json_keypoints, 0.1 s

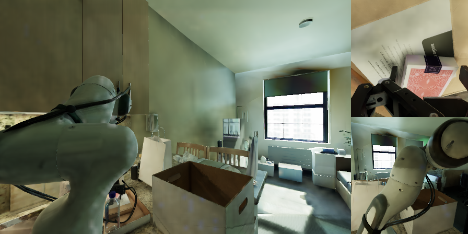R 381 517 39, 17 31 -94, -75 66 8, 85. Camera -105 -336 541, 80 59 1, 59 -80 -1
{"arm": {"points": [359.8, 479.5, 151.5, 420.1, 482.1, 35.3, 341.3, 551.1, 43.3]}}

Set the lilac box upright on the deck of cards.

{"arm": {"points": [360.2, 480.6, 153.7, 421.4, 484.4, 37.9, 342.4, 553.5, 46.2]}}
